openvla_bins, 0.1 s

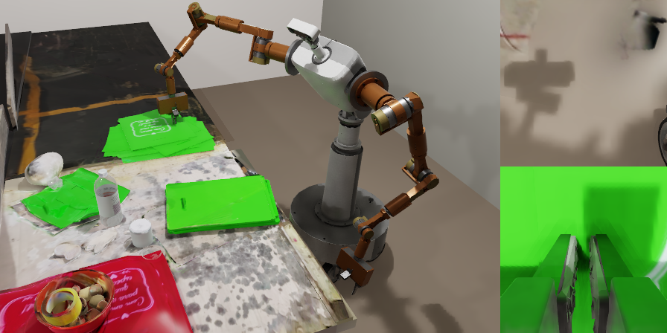R -408 -242 2354, 0 83 55, -89 25 -38, 5. L 422 520 1911, -21 87 45, -55 -49 68, 84. Base. Camera 1129, 0 -83 -56

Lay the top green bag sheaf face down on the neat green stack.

126 129 127 128 128 128 13 128 128 128 128 128 128 251 128 128 128
